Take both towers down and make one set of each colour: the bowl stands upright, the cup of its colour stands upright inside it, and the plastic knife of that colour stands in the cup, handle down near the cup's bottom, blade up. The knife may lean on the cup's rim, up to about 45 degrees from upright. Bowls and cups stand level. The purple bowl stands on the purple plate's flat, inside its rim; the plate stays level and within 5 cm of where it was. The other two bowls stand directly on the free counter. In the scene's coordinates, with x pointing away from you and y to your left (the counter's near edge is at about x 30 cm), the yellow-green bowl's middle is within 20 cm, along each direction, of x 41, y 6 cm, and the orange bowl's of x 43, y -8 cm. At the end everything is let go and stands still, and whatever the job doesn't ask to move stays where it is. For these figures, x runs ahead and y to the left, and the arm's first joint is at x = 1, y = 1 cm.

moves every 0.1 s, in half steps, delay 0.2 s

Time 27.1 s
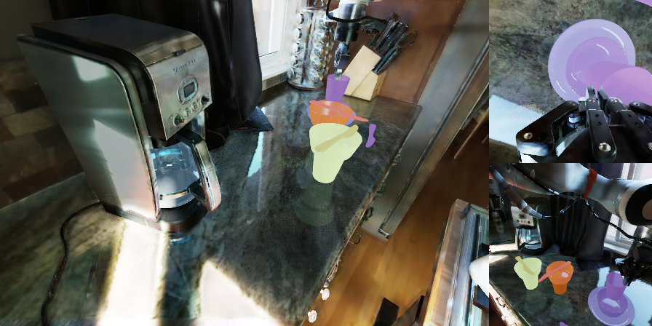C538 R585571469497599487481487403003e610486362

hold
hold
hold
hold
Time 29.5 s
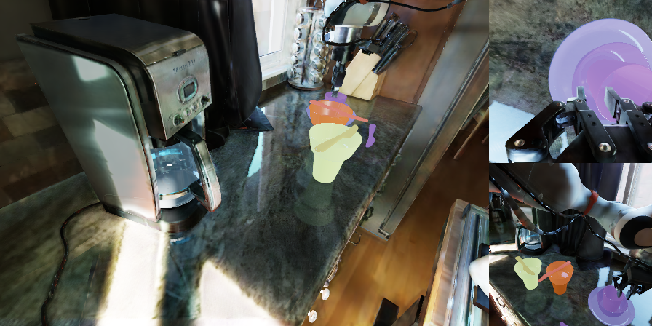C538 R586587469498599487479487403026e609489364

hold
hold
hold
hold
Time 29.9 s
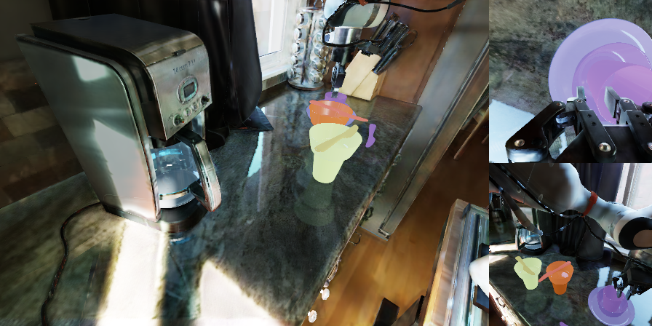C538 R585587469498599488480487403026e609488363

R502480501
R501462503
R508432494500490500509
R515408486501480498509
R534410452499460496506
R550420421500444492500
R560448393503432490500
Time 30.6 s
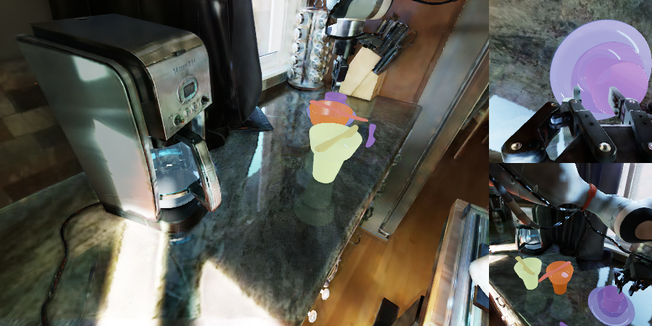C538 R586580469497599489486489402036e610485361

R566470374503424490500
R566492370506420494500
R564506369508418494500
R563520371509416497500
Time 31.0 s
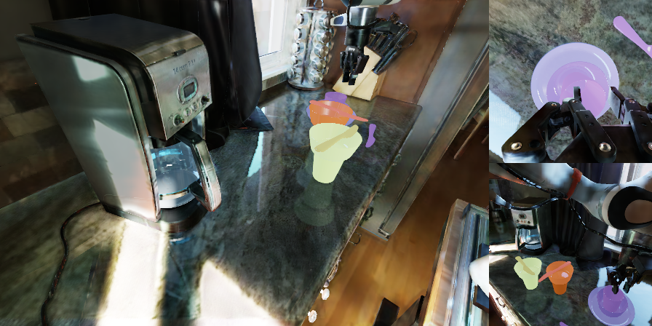C538 R594572459505600492519491402035e615475350

R560528374509416499500
R556544381511418499500
R553554391510418501500
R542568411510426501500
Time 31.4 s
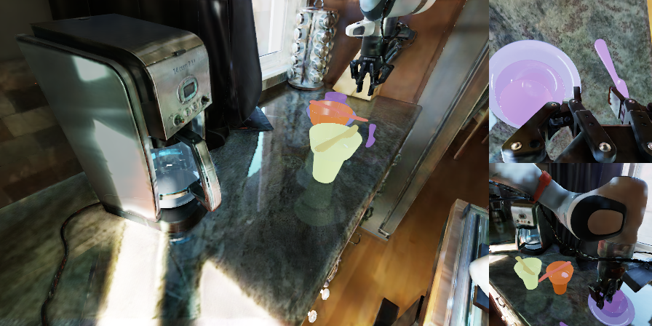C538 R603576443509600498558493419035e622466336

R536574430510436501500
R529564459508452500500
R525550480506466500500
R518524497504480499500
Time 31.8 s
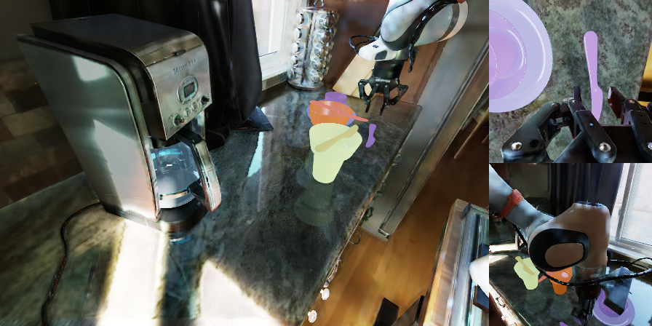C538 R607588430507600505583497445035e628462328

R514504509504490499500
R512494514
R512492516
R512492514
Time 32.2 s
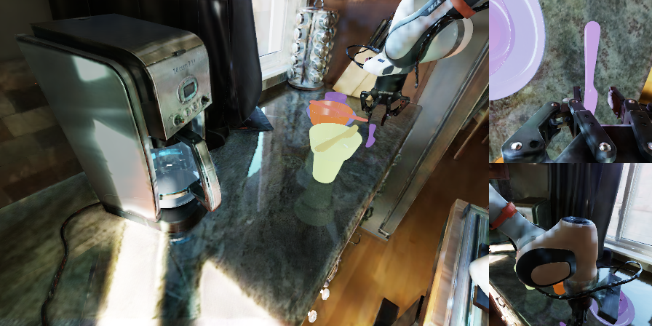C538 R609594426506600507589498454035e628462327

R512492514
R511492512
R507492511
R504494508
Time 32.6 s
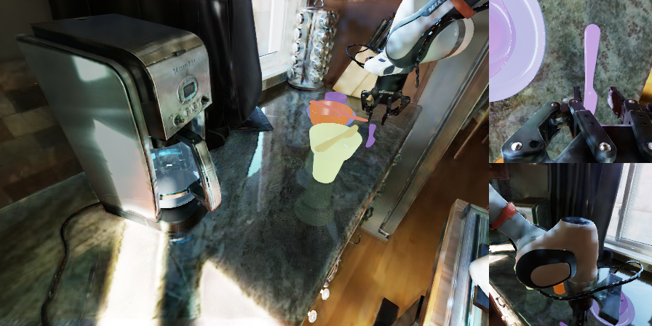C538 R610593427506599508589499454035e628462327

R501496504
R497498501
hold
hold
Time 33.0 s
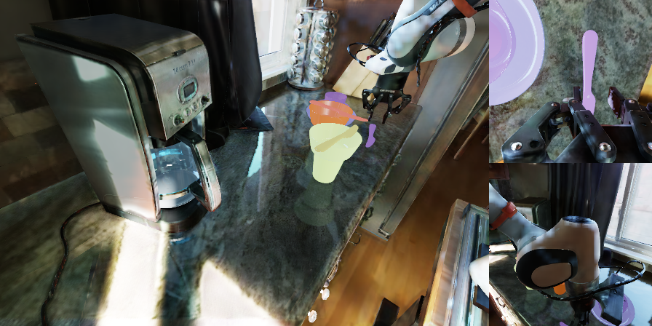C538 R610593428506599509589499455035e628462328

hold
R502510507
R507520519
R509538524
R511554526
R507562523
R502564520
R499554516
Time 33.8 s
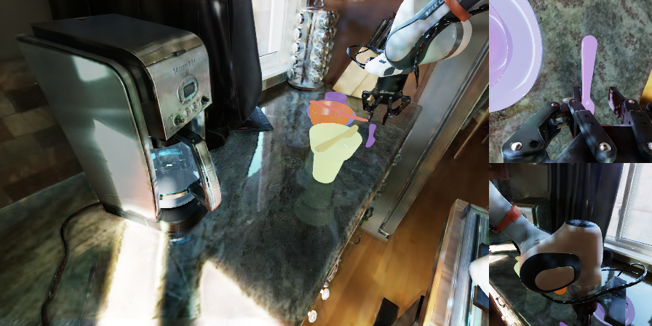C538 R612595430507599509589498455035e627463330

R497544516
R496532513
R496524511
R495520511
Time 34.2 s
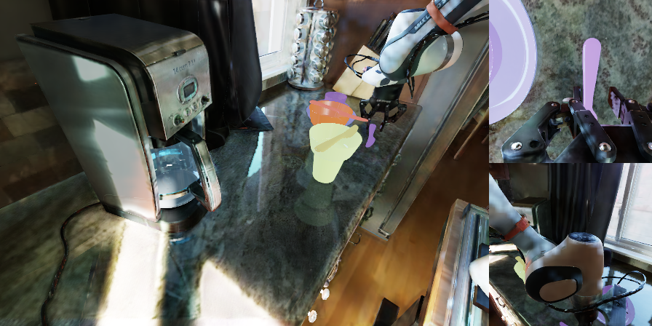C538 R613602431508599508589497455035e624465335

R495518509
R495518509
R495518509
R495518509
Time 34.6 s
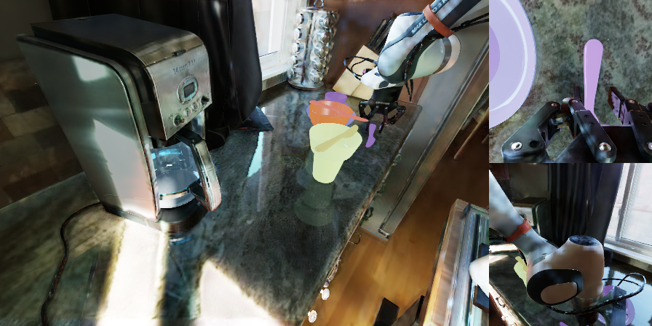C538 R613604431508599508589497455035e624465336

R493518508
R493516508
R493514508
R493512508499502504465
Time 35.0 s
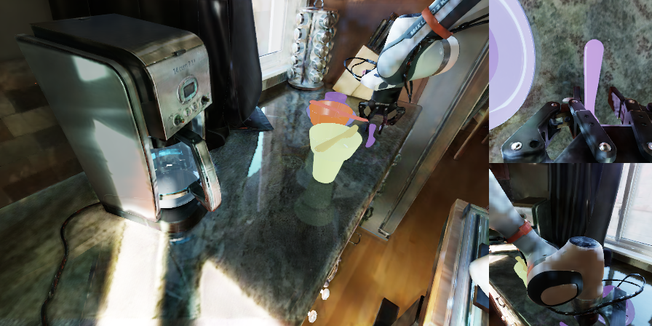C538 R613605431508599508589497455035e623466337

R494512506499502504465
R496512507499502502468
R499512504499502502478
R502512501500502500484
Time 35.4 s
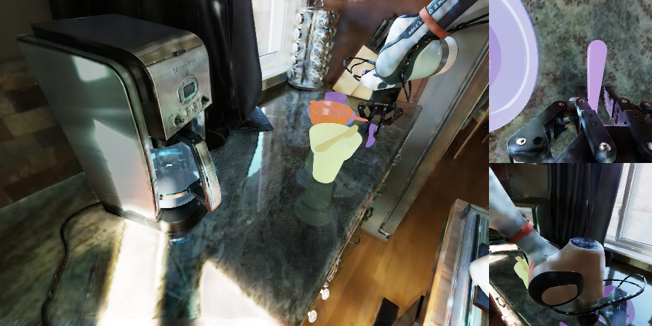C538 R612605432507599508589498455019e623466338

R503512499500500500484
R503512499500500500484
R501512498
R501512496
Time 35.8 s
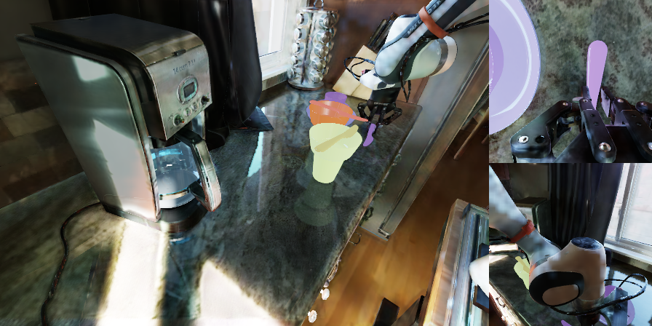C538 R612605433506599509589499454016e623466338

R501512496
R501512496
R501512496
R501512496
R501512496
R501512496
R501512496
R501512496
R501512496
R501512496
R501486496497502501490
R501462496496506501490
R498426493488514505490
R493392489482524509490
R481360481476534516490
R473342473473542521490
R461342463471548525490
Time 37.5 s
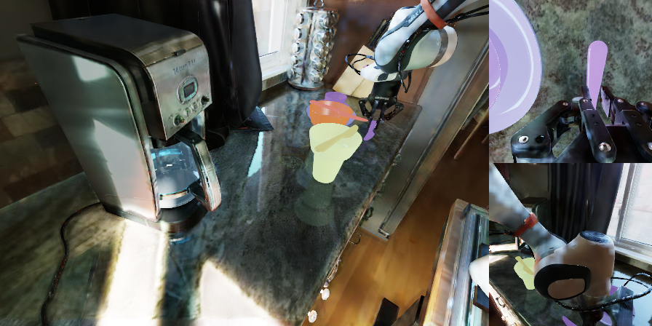C538 R612599433504600503586498450016e624465336

R452350458471552527490
R441366453470554528490
R434378448470554528490
R424394449472554531490
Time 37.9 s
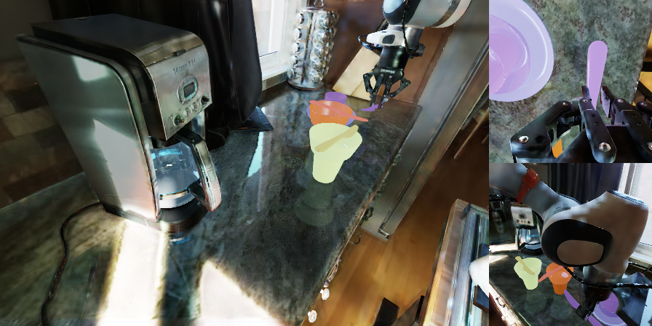C538 R605579430490599490574500432016e628462330

R417404449472554531490
R409416457473554533490
R401426461475554534490
R397440483478554537490
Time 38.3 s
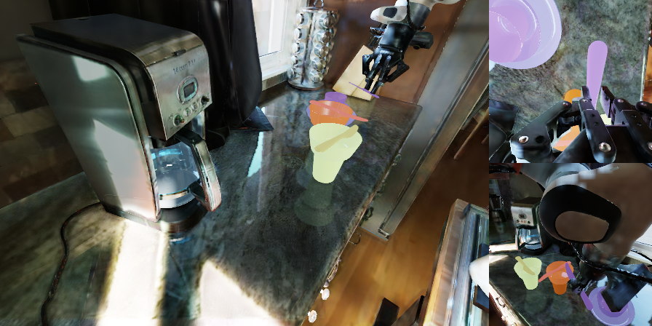C538 R593566426470594482554501416016e630461326

R394454497480552538490
R412472527484550537490
R432490556487550536490
R462504582489550534490
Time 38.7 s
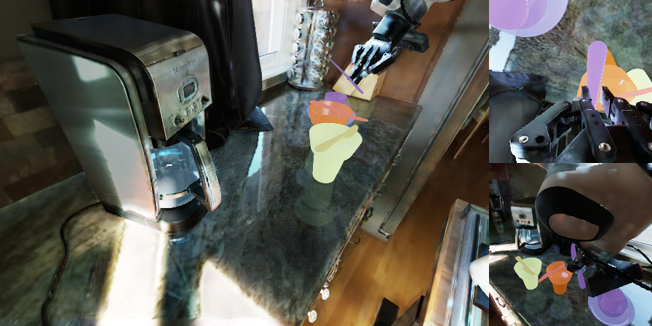C538 R577558426447583485530502405016e630461326

R488512601489548534490
R513510613492546533490
R529504622496542532490
R539500619501536530490
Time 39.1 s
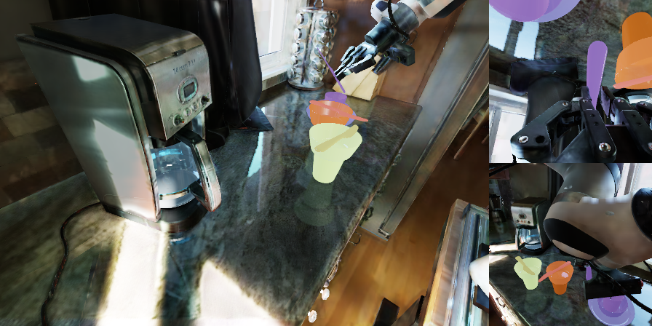C538 R571559438429571497504501400016e628463331

R541496611502530526490
R532494585504520520490
R522488563504512516490
R508484534501504509490
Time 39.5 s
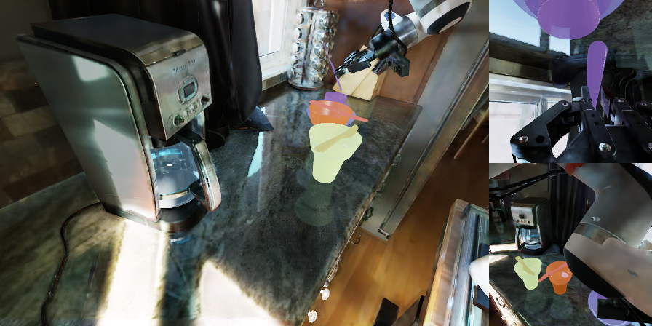C538 R577562455421559514483500401016e626467340

R498478514500500506490
R493476502
R491474495499496504490
R492476493499496504490
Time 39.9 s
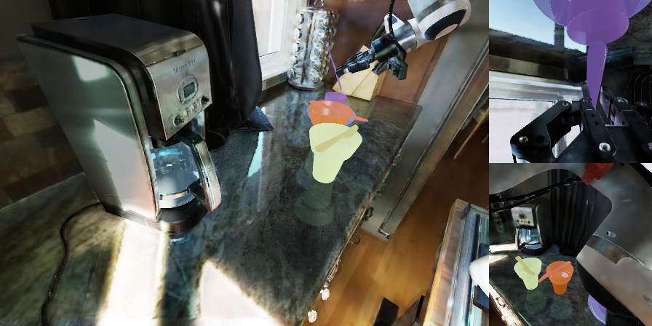C538 R580563462419556519477500403016e625469345

R492478491499496504490
R494482492
R496486492
R498490493
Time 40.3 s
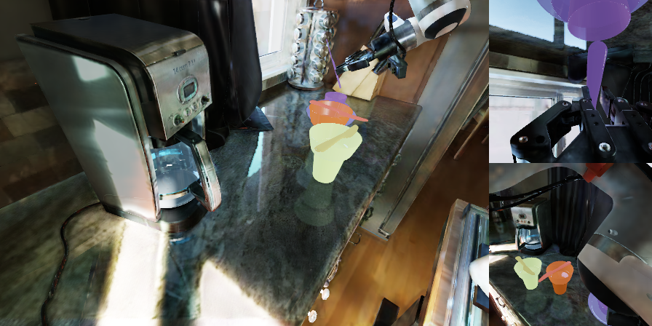C538 R579561462418555518479500402016e625469345

R498494493
R498496493
R499496496
R500498494
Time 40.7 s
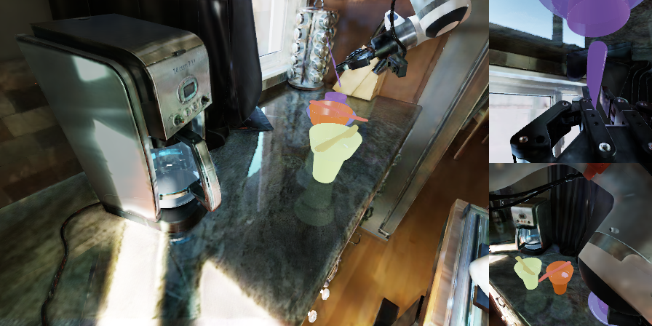C538 R579561462418555517479500402016e625469345

R502500494
R504502495
R504504495
R502504494
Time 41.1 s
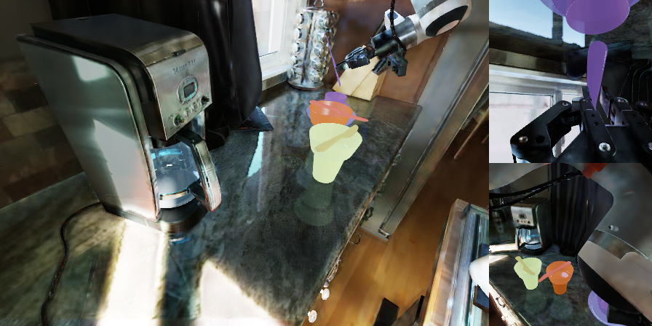C538 R579560462418554518479500402016e625469345

R501504496
hold
hold
hold
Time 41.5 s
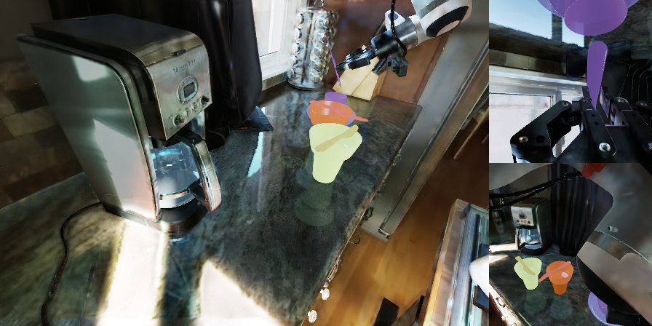C538 R579560461418554517479499402016e625469344

hold
R504518499
R507536498
R508558500
R507576504
R507586513
R505590518
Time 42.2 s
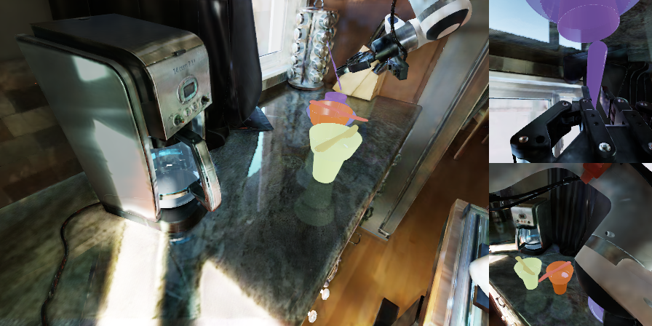C538 R580565459418556516480497402016e625469345

R504584522506500502490
R503576524508502502490
R501562525508502502490
R501552525508502502490
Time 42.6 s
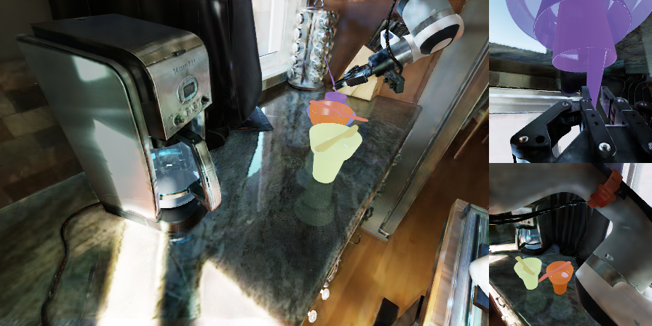C538 R580576458419556514480497402016e623472349

R501536525508502502490
R500524527508502502490
R500514527510502503514
R499510529509502505512
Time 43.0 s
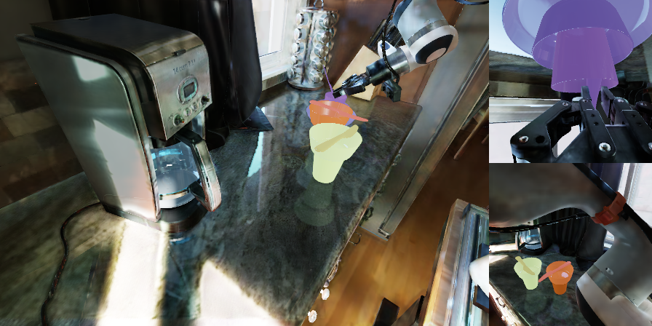C538 R580582457419557514480497402016e622474352

R499508529507502504512
R498510527507502504500
R499510523506502502500
R498510518
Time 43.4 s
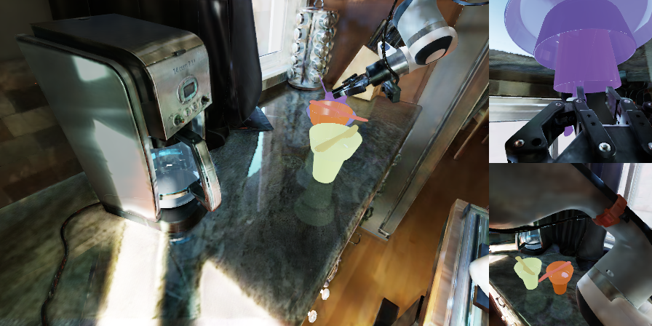C538 R580582459418555516480498402028e622475353

R498506512
R498502506
hold
hold
